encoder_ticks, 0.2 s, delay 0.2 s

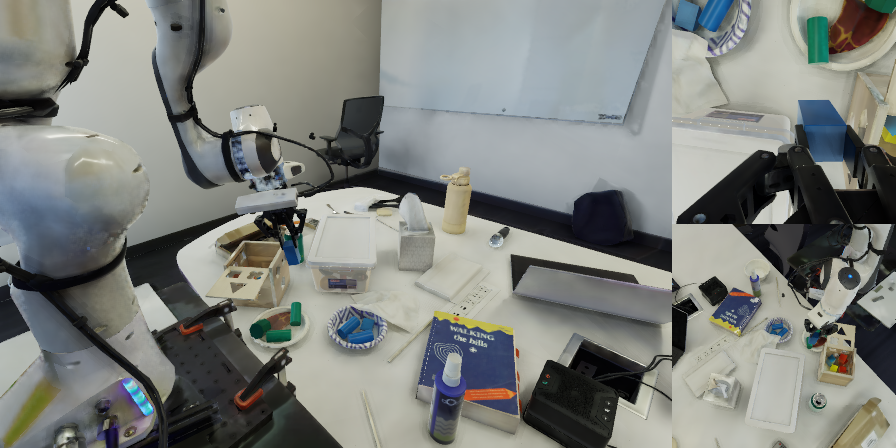R joints 31 14 -12 -149 -27 169 3, 428 156 212, 15 -9 -99, -66 74 -16, 29. Camera -3 -463 626, 63 64 -44, 71 -71 -3
2404,2206,1911,348,1746,3965,2078,29

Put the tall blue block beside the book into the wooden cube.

2555,2254,1940,515,1736,3795,2297,0
